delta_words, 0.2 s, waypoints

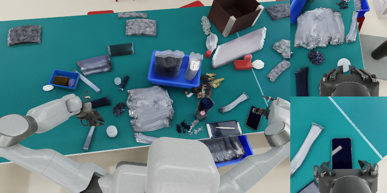R 772 1302 529, 15 95 26, 89 -1 -46, 89. L -217 1184 427, 42 91 3, 8 0 -100, 20. Camera 1384, 2 89 45, 100 -2 0

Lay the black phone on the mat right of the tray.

R left 9 up 47 near 24 tipaway 1 open 1 L right 0 open 1
